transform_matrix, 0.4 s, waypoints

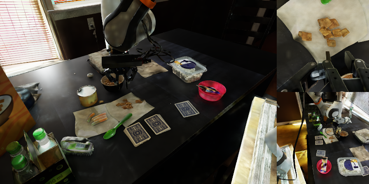R 607 76 87, 0 0 -100, 74 67 0, 31. Camera 209 495 486, 48 -64 -60, -82 -58 -3
matrix: -0.669 0.743 -0.001 0.607 0.743 0.669 0.002 0.076 0.002 0.000 -1.000 0.087; gripper: 0.031

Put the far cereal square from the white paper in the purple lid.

matrix: -0.771 0.637 0.002 0.605 0.637 0.771 0.000 0.075 -0.002 0.001 -1.000 0.019; gripper: 0.030
